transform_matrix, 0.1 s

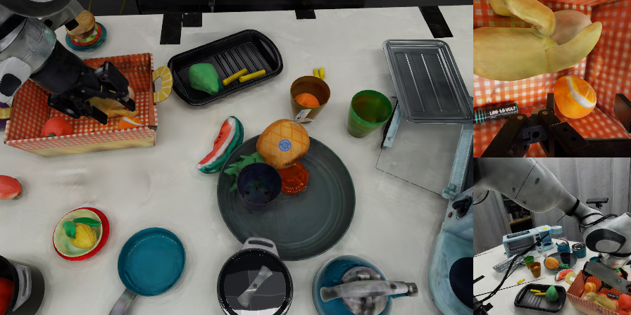R 585 -273 76, 0 43 -90, -15 89 43, 65. Camera 954 -43 617, -45 0 -89, 0 100 -1
matrix: -0.989 -0.147 0.002 0.585 -0.131 0.892 0.433 -0.273 -0.065 0.428 -0.902 0.076; gripper: 0.065

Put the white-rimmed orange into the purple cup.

matrix: -0.988 -0.152 0.033 0.595 -0.123 0.892 0.435 -0.271 -0.095 0.426 -0.900 0.058; gripper: 0.064
